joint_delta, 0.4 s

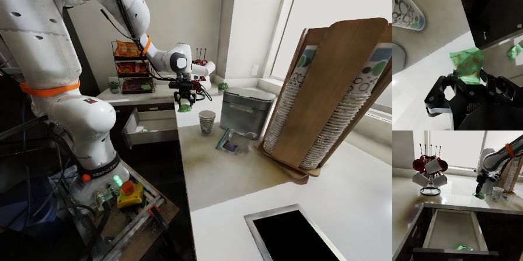R joints 18 3 -17 -130 0 133 -22, 523 8 79, 0 -1 -100, -38 93 -1, 71. Camera -71 -508 412, 68 49 -55, 59 -81 1

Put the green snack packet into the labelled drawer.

R500497500497500501500489
